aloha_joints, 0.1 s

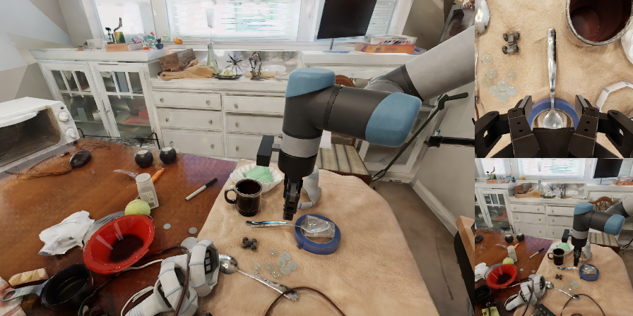R joints -188 -73 115 -131 -90 -25, 531 63 89, 1 0 -100, 30 -95 0, 55. Camera 437 448 451, 45 -73 -52, -85 -52 -1
[-3.277, -1.282, 2.000, -2.293, -1.571, -0.441, 0.65]

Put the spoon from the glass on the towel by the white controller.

[-3.272, -1.243, 2.012, -2.338, -1.575, -0.436, 0.30]
